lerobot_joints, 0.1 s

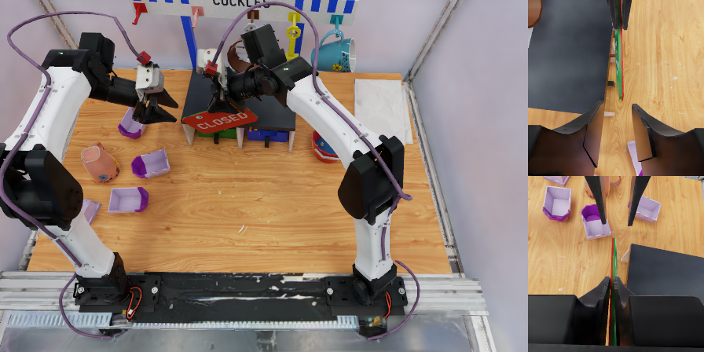R joints 34 117 115 -39 -47 -43, 380 78 252, 1 90 -44, 98 6 16, 5. L joints -1 104 100 -70 60 85, 383 173 232, 12 -87 -48, -98 -3 -19, 34. Camera -112 -39 855, 46 -1 -89, 0 -100 2
{"right_j1.pos": 33.6, "right_j2.pos": 116.9, "right_j3.pos": 115.2, "right_j4.pos": -38.7, "right_j5.pos": -47.3, "right_j6.pos": -43.3, "right_grip.pos": 6, "left_j1.pos": -0.5, "left_j2.pos": 104.2, "left_j3.pos": 100.1, "left_j4.pos": -70.1, "left_j5.pos": 60.0, "left_j6.pos": 85.1, "left_grip.pos": 39}

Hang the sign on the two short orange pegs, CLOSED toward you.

{"right_j1.pos": 33.7, "right_j2.pos": 117.0, "right_j3.pos": 115.0, "right_j4.pos": -39.5, "right_j5.pos": -46.4, "right_j6.pos": -43.1, "right_grip.pos": 0, "left_j1.pos": -0.5, "left_j2.pos": 102.6, "left_j3.pos": 98.0, "left_j4.pos": -68.3, "left_j5.pos": 59.8, "left_j6.pos": 82.5, "left_grip.pos": 40}
